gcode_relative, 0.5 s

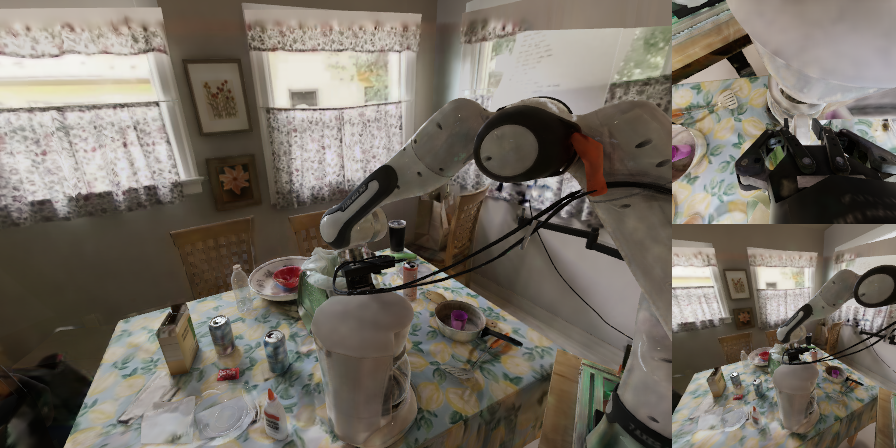R 528 47 175, -43 25 -86, 52 86 -1, 46. Camera 158 552 722, 63 -68 -36, -75 -66 -7

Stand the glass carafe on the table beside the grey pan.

G91 G1 X-2.0 Y1.4 Z0.2 A0.1 B0.3 C0.3 S46.3
